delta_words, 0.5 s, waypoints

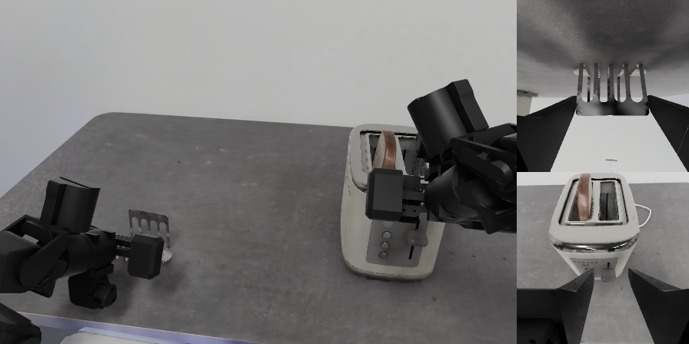R 233 362 521, 10 66 74, 99 2 -15, 40. L -217 493 614, 25 52 82, -96 1 29, 85. Camera 547, 0 50 86, 100 0 0

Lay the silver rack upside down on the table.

R right 0 tipaway 0 close 1 L right 1 tipaway 0 close 11
